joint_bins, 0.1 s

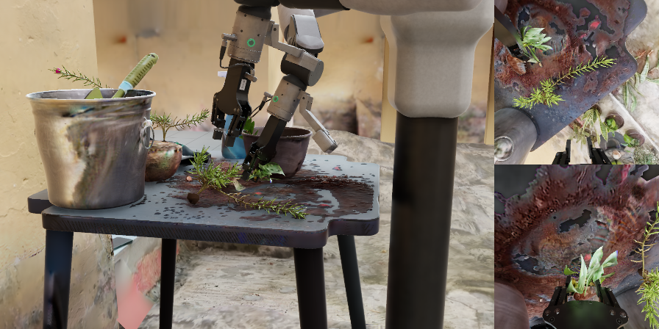R joints 75 10 -117 -97 -26 39 57, 368 55 38, 43 8 -90, 38 89 26, 39. L joints -34 70 42 -113 26 -14 -77, 393 288 160, 25 -6 -97, -62 75 -21, 27. Camera 244 1334 323, 10 -97 -20, -99 -10 0

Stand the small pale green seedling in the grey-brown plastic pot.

127 127 128 130 128 128 127 146 128 128 128 128 128 128 128 99
